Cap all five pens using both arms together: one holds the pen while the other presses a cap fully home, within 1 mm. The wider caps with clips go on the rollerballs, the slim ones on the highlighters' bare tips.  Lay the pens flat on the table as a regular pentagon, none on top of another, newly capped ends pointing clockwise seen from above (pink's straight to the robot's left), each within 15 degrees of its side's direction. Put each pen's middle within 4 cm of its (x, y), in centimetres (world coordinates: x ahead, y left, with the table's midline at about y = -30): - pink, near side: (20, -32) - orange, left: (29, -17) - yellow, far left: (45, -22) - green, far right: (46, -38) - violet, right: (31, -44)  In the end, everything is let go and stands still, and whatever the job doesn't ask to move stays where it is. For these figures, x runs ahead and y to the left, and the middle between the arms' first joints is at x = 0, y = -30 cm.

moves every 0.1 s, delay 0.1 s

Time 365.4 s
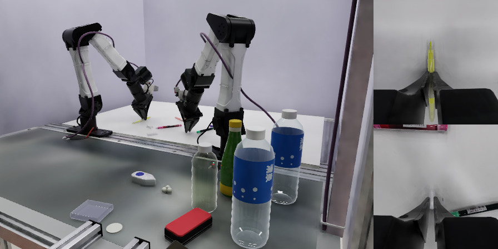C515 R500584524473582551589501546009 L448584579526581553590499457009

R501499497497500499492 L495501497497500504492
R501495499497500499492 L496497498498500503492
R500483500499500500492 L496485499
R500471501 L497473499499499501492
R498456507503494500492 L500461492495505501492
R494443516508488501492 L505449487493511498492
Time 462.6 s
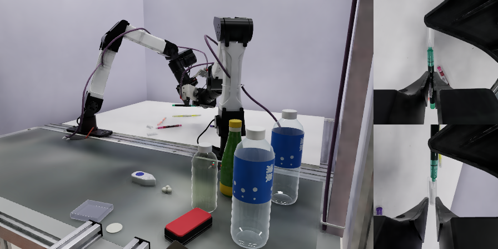C515 R519564556460550577498416554014 L503563557551585485502482402009

R495497501 L502499501
R495497501 L502499501
R495497501 L502499501
R496497501 L502499501
R497497501 L502499501
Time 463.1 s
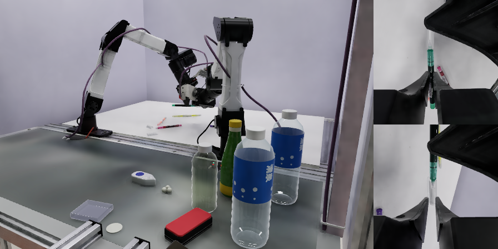C515 R518564556460550577498416554014 L503563557551585485502481402009

R497497501 L502499501
R497497501 L502499500
R497498501 L502499501
R497498501 L502499501
R497498501 L502499501
R497498501 L502499500
R497498501 L502499500
R498498501 L502499501
R498498501
R497497501 L502499500
R497496501
R497496501
R497495501
R497495501
R496495501
R495495501
R494495501
R494495501
R493495501
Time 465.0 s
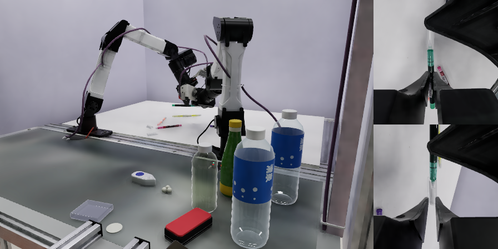C515 R518564556461550577498416554014 L503563557551585485502481402009

R493495501
R493495501
R493495501
R493495501
R493495501
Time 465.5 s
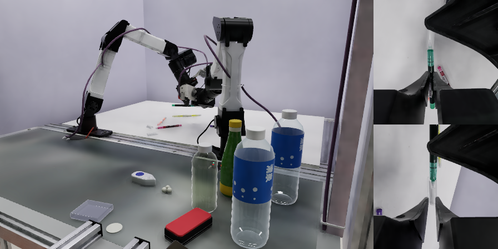C515 R518564556462550577498416554014 L502563557551585485502481402009

R494495501
R494495501
R494495501 L501500501
R495495501 L502500501
R495495501 L502499501
R495495501 L502499501
R495495501 L502499501
R496495501 L502499501
R496496501 L502500501
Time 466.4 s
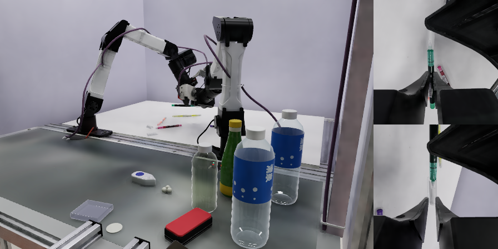C515 R518564556462551577498416554014 L502563557551585485502481402009

R496496501 L502499501
R496495501 L502500501
R496495501 L502500501
R496496501 L502499501
R496496501 L502499501
R496496501 L502499501
R498496501 L502499501
R501496501 L502499501
R501496501502498501490 L502499501
R501497501502497502490 L502499502
R500497501502496503490 L502499502
R500497501502496503490 L502499501
R500497501502496504490 L502499501
R500497501502496504490 L502500501
R500498502502495504490 L502500502
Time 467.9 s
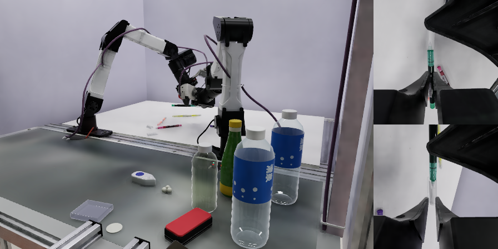C515 R518564556459550576499416555014 L503563557551585485502481402009

R500498502502496504490
R499499502502497503490
R500501502 L498502502
R499501503 L497502502
R498501503 L497502502
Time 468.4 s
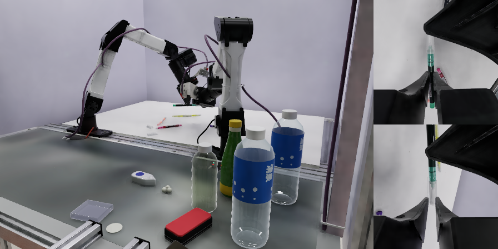C515 R517563556455548575500416554014 L504562557553584484501481402009

R497501503 L497502501
R496501503 L497502501
R496501502 L497502501
R496501502 L497501501
R497501502 L497501501
R497501502 L497502501
R497501502 L498502501
R497501502 L498501501
R497500501 L498501500
R498500500 L498501499
L498501498
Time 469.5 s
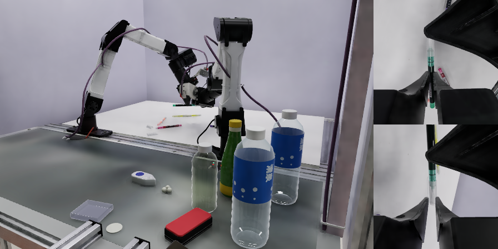C515 R516563557453547575500415553014 L504562557552584485502482402009

L498501499
L498501499
L498501499
L498501498
L498501498
L498501499
L498501499
L498501499
L498501498500500500524
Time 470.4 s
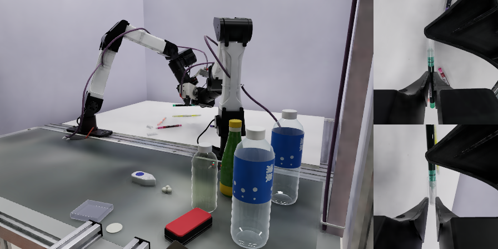C515 R516563557453547575500415553014 L504562557552584485502482402009

L498501498500500501524
R501502500 L498501498499500501521
R516512499495507497490 L491504493496501504500
R521517498493509496490 L489504493496501504500
R521517498493509496490 L490504492496501504500
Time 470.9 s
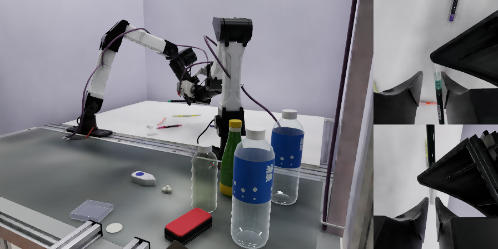C515 R510559557446540574499412547014 L506562559555583489502485401032

R518516498493508496490 L490504492496501504500
R517515498493507496490 L487501492496501505500
R513512498495506497490 L485497493496501504500
R511513497491506499490 L479487493497500503500
R510514496488506501490 L475477492499500501500
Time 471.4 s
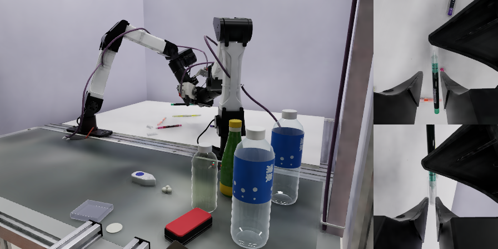C515 R514563556451546574500415552014 L503563558552585487503483401032

R516517493476514508490 L460474485502497502500
R522516494467521514490 L447474478505494503500
R530507501461532520490 L435485466507490505500
R536504504456539523490 L431495459508487507500
R538508502453544525490 L434504453508484507500
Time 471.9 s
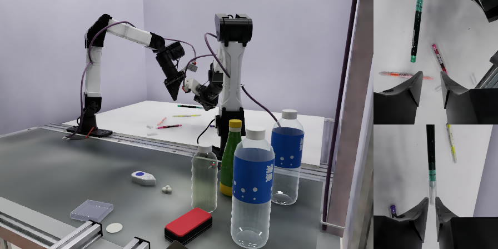C515 R524564557462563568526437573014 L483555549549587494510488401032

R538516498450547526490 L438508454509480506500
R536520496452548525490 L454512455511474500500
R534517499455549524490 L469515455513469494500
R529519504466542520490 L488522450511471489500
R524521508474536516490 L503527449508473485500
